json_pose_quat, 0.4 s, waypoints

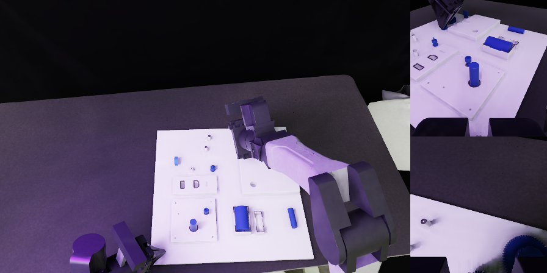R 501 -147 23, 66 13 -74, 20 -98 0, 18. L 244 89 17, 45 -80 -39, -87 -49 0, 0. Camera 14 7 814, 57 -6 -82, -11 -99 0
{"right": {"position": [0.501, -0.147, 0.023], "rotation": [0.036, -0.928, -0.093, -0.359], "gripper": 0.018}, "left": {"position": [0.244, 0.089, 0.017], "rotation": [0.280, 0.718, -0.421, 0.478], "gripper": 0.000}}

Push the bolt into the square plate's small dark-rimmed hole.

{"right": {"position": [0.518, -0.119, 0.074], "rotation": [0.056, -0.894, -0.111, -0.431], "gripper": 0.004}, "left": {"position": [0.240, 0.090, 0.012], "rotation": [0.279, 0.724, -0.421, 0.469]}}
